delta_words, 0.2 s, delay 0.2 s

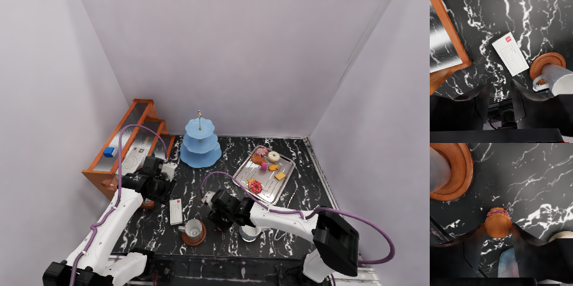R 43 794 259, -40 89 24, 53 1 85, 41. L -201 693 318, 14 91 39, 94 0 -34, 33. Camera 847, 1 74 68, 100 -2 0

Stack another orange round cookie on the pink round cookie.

R right 3 down 16 near 2 tipnear 1 tipright 2 open 21 L right 0 open 1
